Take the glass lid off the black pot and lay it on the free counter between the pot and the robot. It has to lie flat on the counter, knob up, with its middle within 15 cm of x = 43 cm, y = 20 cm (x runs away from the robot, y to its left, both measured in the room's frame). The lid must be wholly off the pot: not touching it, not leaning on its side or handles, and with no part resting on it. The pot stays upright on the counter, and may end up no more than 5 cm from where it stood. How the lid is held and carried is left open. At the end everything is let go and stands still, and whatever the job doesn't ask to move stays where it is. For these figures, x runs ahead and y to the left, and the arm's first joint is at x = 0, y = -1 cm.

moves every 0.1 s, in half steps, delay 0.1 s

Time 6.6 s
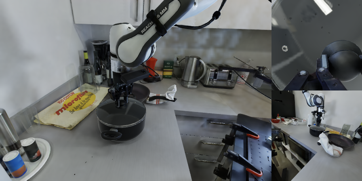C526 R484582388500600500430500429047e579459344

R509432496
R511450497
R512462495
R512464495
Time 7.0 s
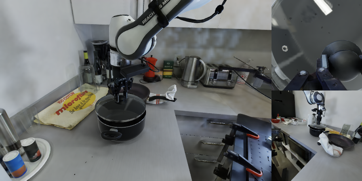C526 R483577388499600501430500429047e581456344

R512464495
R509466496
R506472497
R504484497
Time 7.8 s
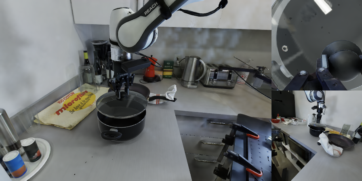C526 R485572387501600500430501429047e582454343

R493504501
R492502503
R494502503
R494502503
R494502503
R492502503
R503500486
R511496470
R532492435
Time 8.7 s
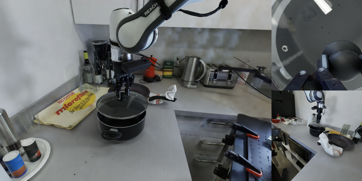C526 R485573386501600500430501429047e583453342

R555484404
R579474376
R595466358
R605462347
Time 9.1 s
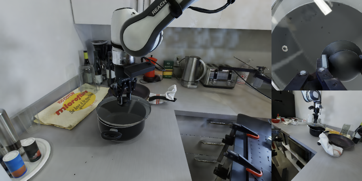C526 R489573374501600500431500428047e586449337

R610460346
R612464347
R612466351
R609488356
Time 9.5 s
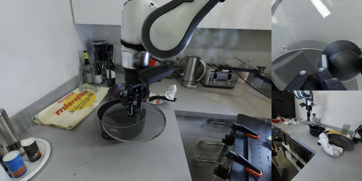C526 R501569351501600499431500428047e596439329

R607506362
R593552384
R580588404
R556622441
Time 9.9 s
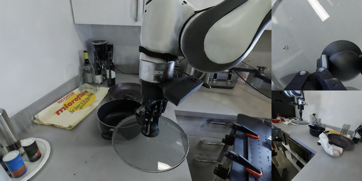C526 R514573330501600498431500428047e604434322

R535642468
R514646487
R502642496
R494622499
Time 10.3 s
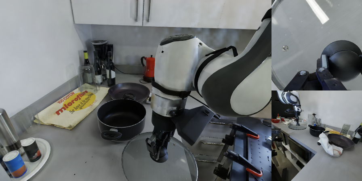C526 R521592325501600499430500428047e595439322

R489602499
R484572496
R485550494
R487532495
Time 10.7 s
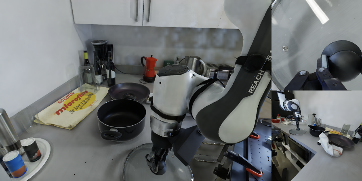C526 R521607325501600499430500429047e583447324

R489520494
R492512494
R494506495
R497504494
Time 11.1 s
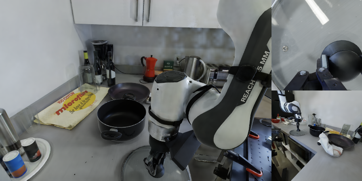C526 R520610325501600500430500429047e580450324

R497504494
R499504493
R499502493
R499502493
R500504496
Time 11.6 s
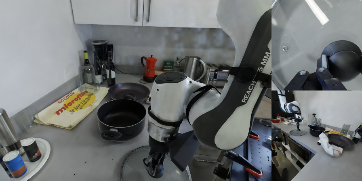C526 R520610325500600500430500429047e580450324

R502504496
hold
hold
hold
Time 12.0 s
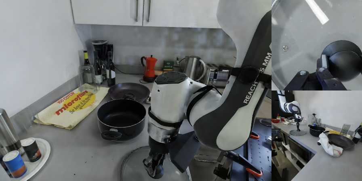C526 R520610325500600500430500429047e580450324

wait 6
R503502499500498500540
R503502499500498500540
R503502499500498500540
R500500500500500500533
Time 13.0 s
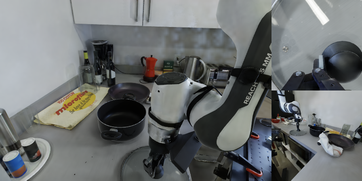C526 R520611324500600500430500428059e580450324

R497496501500500500524
R496494503500500500515
R496494503500500500505
R497494501
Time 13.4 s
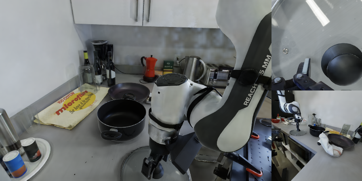C526 R520611324501600500430501428089e580451324

R497494501
R499496502
R502496501
R502496501
